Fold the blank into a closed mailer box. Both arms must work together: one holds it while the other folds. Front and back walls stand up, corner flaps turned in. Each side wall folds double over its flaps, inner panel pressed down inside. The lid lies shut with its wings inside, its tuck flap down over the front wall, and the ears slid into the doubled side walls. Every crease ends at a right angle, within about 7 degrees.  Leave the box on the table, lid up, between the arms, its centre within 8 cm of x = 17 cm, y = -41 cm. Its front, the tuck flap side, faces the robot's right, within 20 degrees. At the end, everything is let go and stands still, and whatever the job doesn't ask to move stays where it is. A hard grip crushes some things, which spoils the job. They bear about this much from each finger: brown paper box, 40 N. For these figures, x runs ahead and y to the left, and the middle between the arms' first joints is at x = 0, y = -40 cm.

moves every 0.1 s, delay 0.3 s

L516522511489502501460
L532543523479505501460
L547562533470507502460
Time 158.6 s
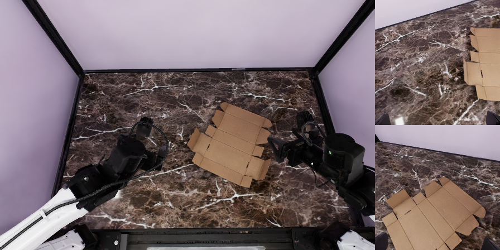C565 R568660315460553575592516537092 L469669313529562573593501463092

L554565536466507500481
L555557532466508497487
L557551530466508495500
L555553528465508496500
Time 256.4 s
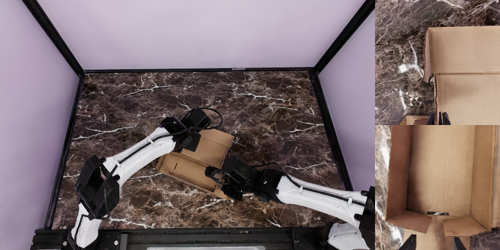C565 R528717289460590516539501592037 L496708329507594532592506462002

R492505506
R495506504
R497507503
R504504500
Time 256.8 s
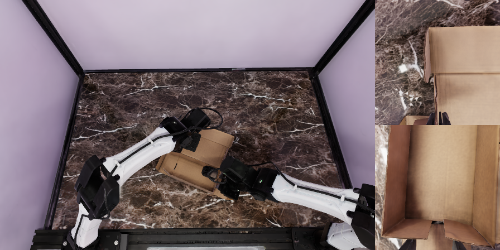C565 R526717290459590516539501592037 L496708329507594532592506462002

R511502497
R514491495
R517480494
R517468494
R518465494
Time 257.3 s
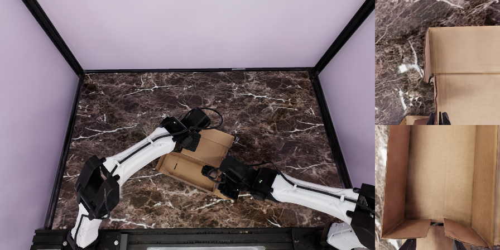C565 R527717290460590516539501592037 L496708329507594532592506462002

R515477496498502497500
R511489498498502497500
R509499499498502497500
R509504498498502497500
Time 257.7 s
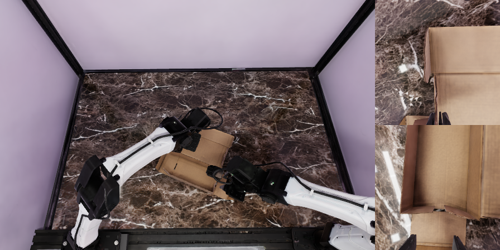C565 R529707288457589518539500592037 L496708329507594532592506462002

R508503499499502498500
R506502500
R506502500
R505502500
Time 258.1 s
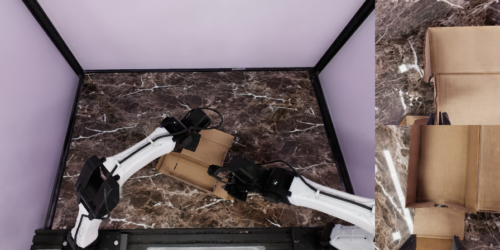C565 R530706288459590517539501592037 L496708329507594532592506462002

R504501499
R503502499
R503503499
R502503500
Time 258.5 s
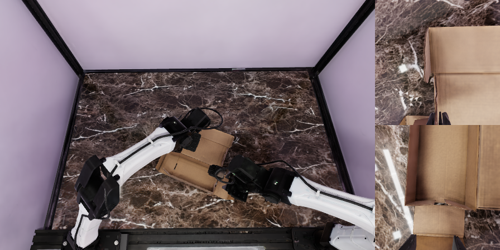C565 R531706288459590517540501592037 L496708329507594532592506462002

R501502500
hold
hold
hold
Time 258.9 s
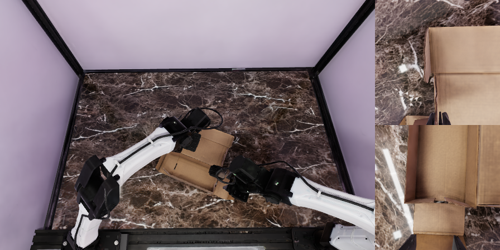C565 R531706287460590517540501592037 L496708329507594532592506462002

R502498498501512502506
R505496496501525505506
R506493495502536508505
R502488496504541511500
R500485499505545512500
R502486502506547512500
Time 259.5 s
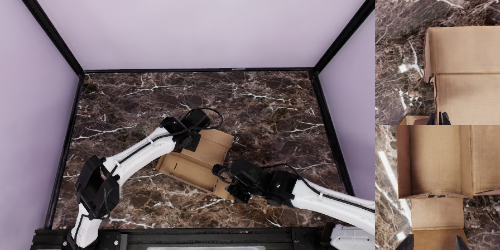C565 R535707286463590523554501584042 L496708329507594532592506462002

R505488503506549512500
R508489502506549512500
R512497503505551511500
R513504504505552511500
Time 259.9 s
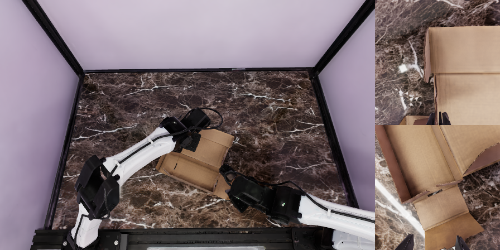C565 R535704283468586540582504557042 L496708329507594532592506462002

R512510506506554510500
R511513506506554510500
R510511505507554511500
R512510503508553511500
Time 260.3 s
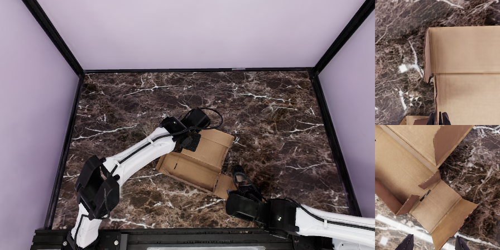C565 R538706281482583553598512515042 L496708329507594532592506462002

R510504503507539508500
R509500503507525504500
R508496503506513501500
R505494503505506499500
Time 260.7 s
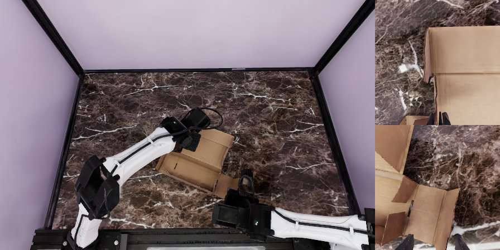C565 R538711281502581559593521469042 L496708329507594532592506462002

R501495503505502497500
R500495503504501497500
R499496502504500497500
R501499501502499497500
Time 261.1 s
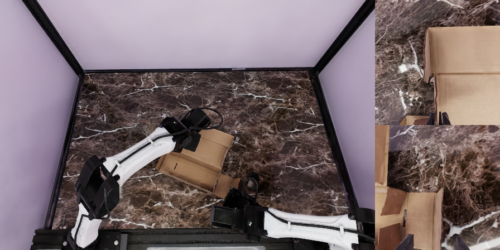C565 R541711281506580560588524459042 L496708329507594532592506462002

R502501500501499497500
hold
hold
hold
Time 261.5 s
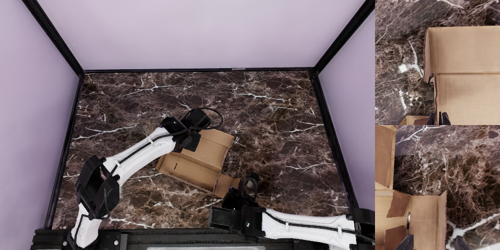C565 R540710282507578563588525459042 L496708329507594532592506462002

hold
hold
R497505502
R496509505
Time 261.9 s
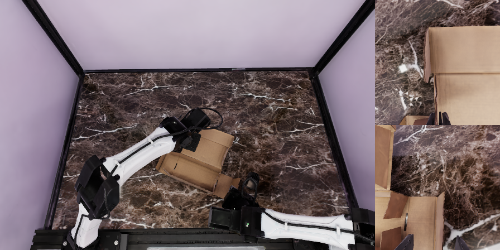C565 R541710282508577563588523460042 L496708329507594532592506462002

R496516507
R497521509
R498524510
R501526511
R504528510
R503528510
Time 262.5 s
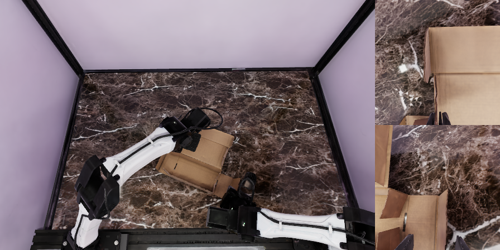C565 R539714283508577563589523460042 L496708329507594532592506462002

R502521507
R501514505
R500508503499499502463
R501506502499499501463
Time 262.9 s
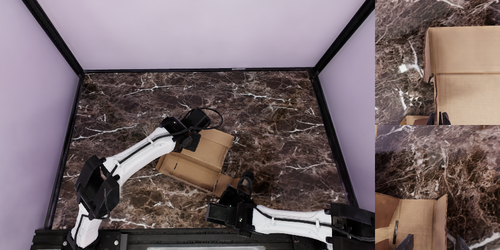C565 R540721286509577563589522460042 L496708329507594532592506462002

R503506502499499500477
R501504502
R500502502
R498501501
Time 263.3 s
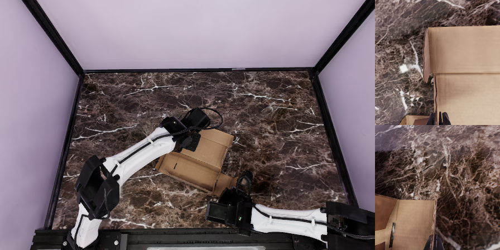C565 R539722286508577563589523461001 L496708329506594533592507462002

R498499501
R498496500
R496491501498501500500
R495486501498501499500
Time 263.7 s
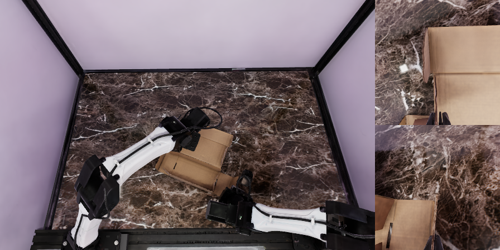C565 R539722287508577563589523462001 L496708330506594533593507463002

R492481502
R490479503498501499500
R489480504
R490482504498500498500
R490485503497500497500
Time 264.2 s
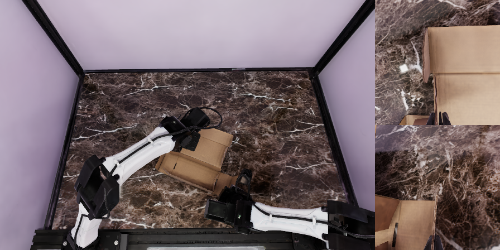C565 R538719287508577563589522461001 L496708330506594533593507463002

R489487504497500496500
R488489504497500496500
R487491504497500496500
R487493504497500497500
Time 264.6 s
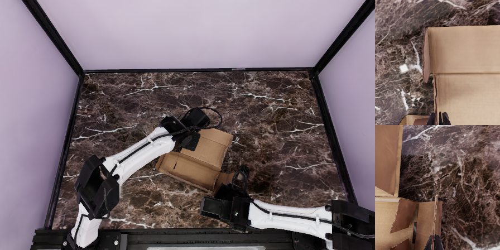C565 R534714289509577563590521461001 L496708330506594533593507463002

R488495504497501496500
R489497504496500496500
R490498504496500496500
R494499502496500497500
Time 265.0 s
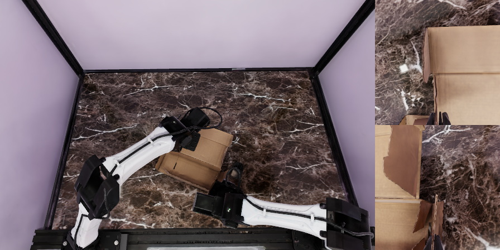C565 R529711291510577563590520461001 L496708330506594533593507463002

R497500500497500497500
R500500499497500497500
R500500498497500498500
R501500498497500498500
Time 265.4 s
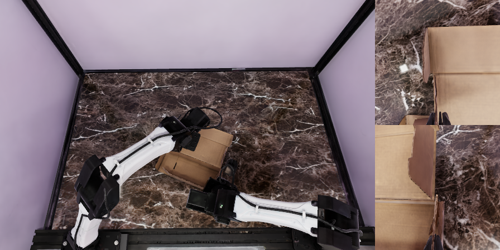C565 R525711293511578562590519461001 L496708330506594533593507463002

R501500498497501498500
R501500498497501498500
R501500498497501499500
R501500498
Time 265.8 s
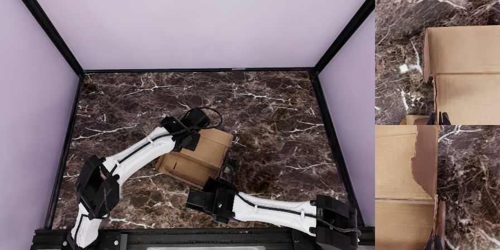C565 R525711293511578562590518461001 L496708330506594533593507463002

R501500498
R501500498
hold
hold
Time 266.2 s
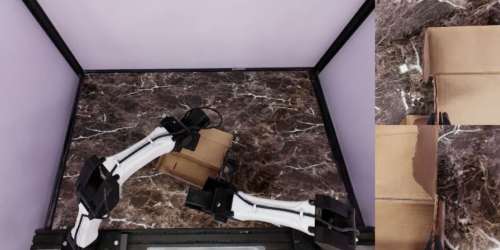C565 R525711293513578561591516461001 L496708330506594533593507463002

hold
hold
R499501500498500500529
R499501501496499500529
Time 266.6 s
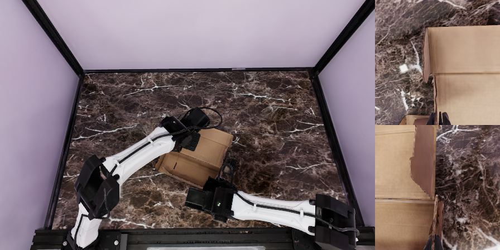C565 R526711293513579560591515460001 L496708330506594533593507463002

R499501502494499500520
R498501503493499499500
R498501503493498498500
R498502502493497498500
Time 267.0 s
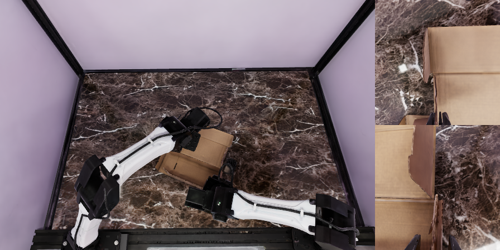C565 R526711293513581557590515459030 L496708329507594532592506462002

R500506500490496498500
R499509500488496498500
R498510499486495499500
R497511499486495499500
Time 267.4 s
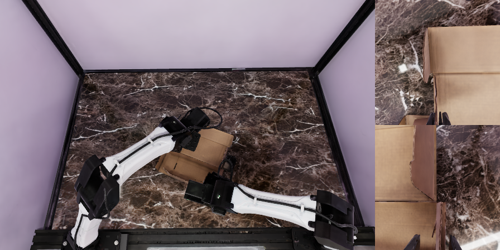C565 R525711293513585551590512457030 L496708329507594532592506462002

R498516497485495499500
R497520497485495498500
R498517497489495498500
R498511497493496499500
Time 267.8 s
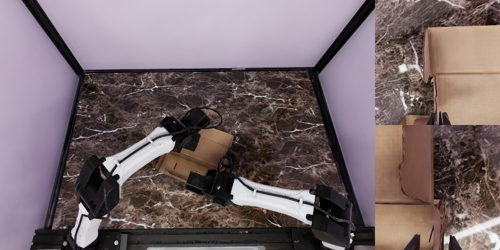C565 R525714294512591539590506457030 L496708329507594532592506462002

R498503496497496499479
R498500498499496500479
R499499499499497500485
R502501499500497499500
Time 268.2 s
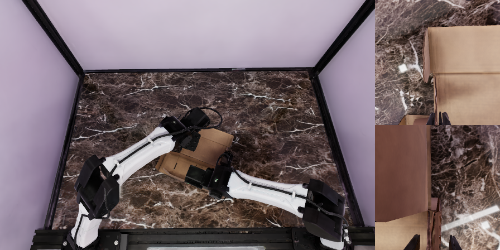C565 R525718294513594530590501457024 L496708329507594532592506462002

R502501498
R502501498
R503501499
R503501499
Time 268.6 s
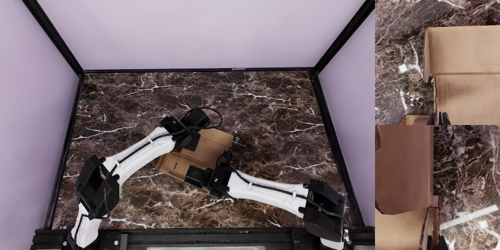C565 R525718294513595530591501459009 L496708329507594532593506462002

R503501499
R503501499
R503501500
R502501500
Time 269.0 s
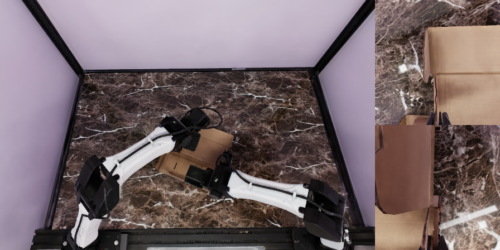C565 R525718294513595530591501459009 L496708329507594532593506462002

R502501500
R502501499
R502501500
R502501500
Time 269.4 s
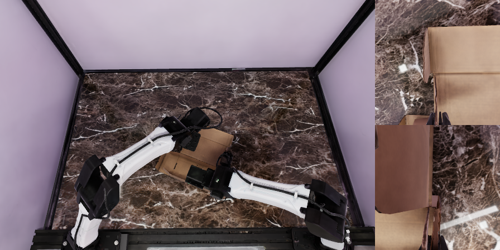C565 R525718293512595530591501459009 L496708329507594532593506462002

R502501500
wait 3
R501501500500500499515
R501501500500500499515
R500501501500500500512
R496498502
R496498502
R496498502
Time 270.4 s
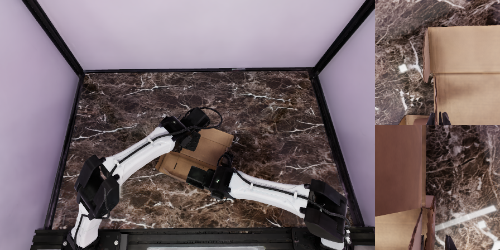C565 R527719293513595530591500459023 L496708329507594532593506462002

R496498502
R496498502
R497492501505500501500
R498487502510501501500
R499481503515501501500
R499477502518501501500
R502473502522502503500
R504467504524504505500
R505464505526505506500
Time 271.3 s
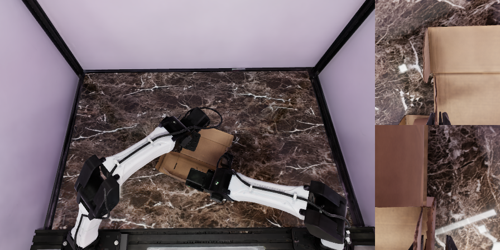C565 R527718293515592536592500461023 L496708329507594532593506462002

R504462506527505507500
R506456505523504510500
R508450504518504512500
R513454502513503511507
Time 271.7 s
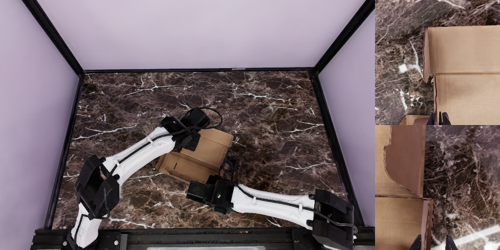C565 R528712292516584553592508461023 L496708329507594532592506462002

R516463499509503509507
R524484494506502505515
R527501490505502502511
R520514493504501502512
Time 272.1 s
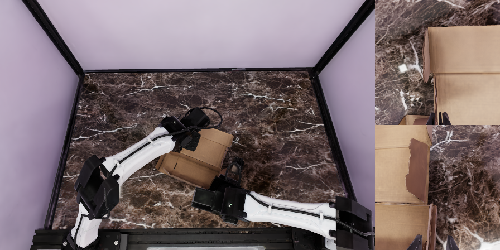C565 R531701292510578562590520461029 L496708329507594532592506462002

R509518497505501504506
R493511504505501507500
R483504508505501507500
R475498511505501506500
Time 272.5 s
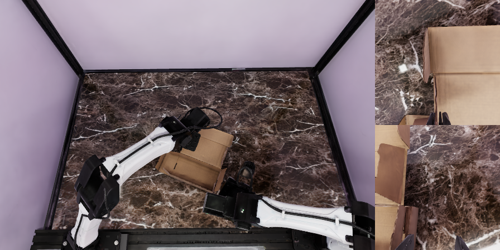C565 R540706288513578561590516460044 L496708329507594532592506462002

R472498513505501504500
R469498515504501504500
R470498516504501504500
R474502515504501503500
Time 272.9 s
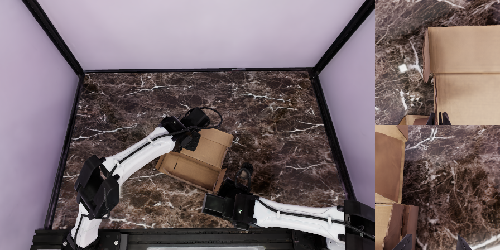C565 R535709290511578562590518460045 L496708329507594532593506462002

R477506514504501503500
R482510513504500502500
R484511512504500502500
R487510510504500502500
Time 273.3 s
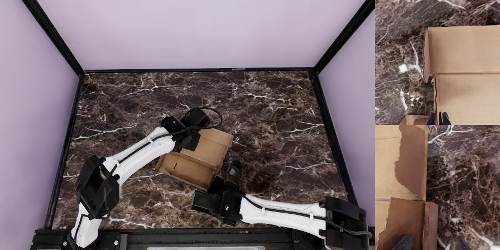C565 R527711292510578562589520460045 L496708329507594532593506463002

R489508509504500503500
R490506508504500503500
R491505508504500503500
R493507507504500502495
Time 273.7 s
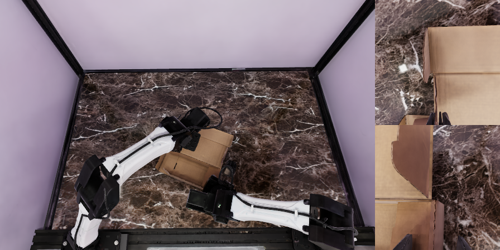C565 R525717293511578562590519460045 L496708329507594532593506463002

R495508506504500502495
R498506506504500502490
R501505505504500501493
R505503503503500500488
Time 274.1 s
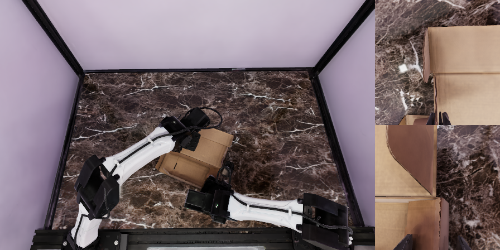C565 R523720294510578562589521460041 L496708329507594532593506463002

R507502502503500500491
R507500502503500500486
R506497502503500500491
R504494503501500495494
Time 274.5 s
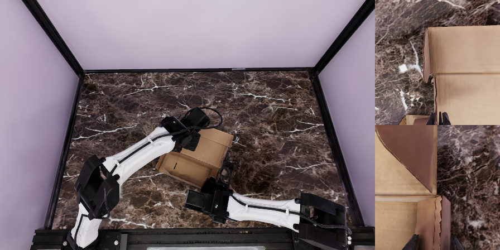C565 R524721293509578563589522460027 L496708329507594532593506463002

R504492502498500489500
R504491502495500483488
R504493502493500479489
R507496501494500483493
